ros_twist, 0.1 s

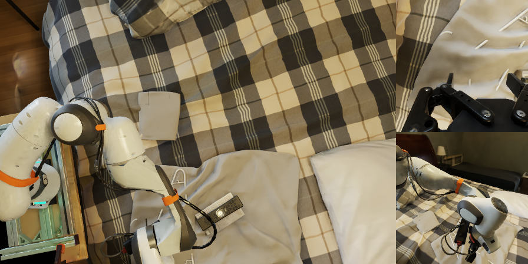R 393 -280 156, -9 23 -97, 93 36 0, 88. Camera 565 -127 1487, 3 15 -99, 98 -20 0

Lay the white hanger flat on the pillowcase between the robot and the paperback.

twist: {linear: {x: 0.000, y: 0.000, z: 0.000}, angular: {x: 0.00, y: 0.00, z: 0.00}}
gripper: {position: 0.088}
